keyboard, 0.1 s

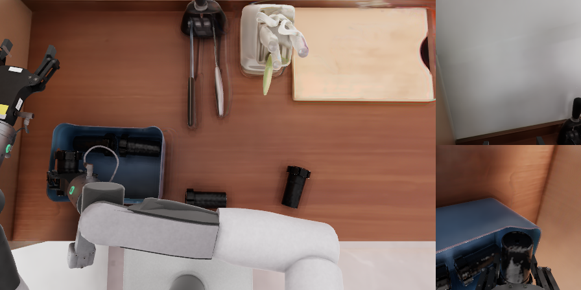R -312 738 54, -55 79 29, -83 -56 -4, 42. L -319 561 250, 16 23 96, 99 0 -17, 70. Camera 849, 0 99 16, 100 0 0

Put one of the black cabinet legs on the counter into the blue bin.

R> a1 f11 x42
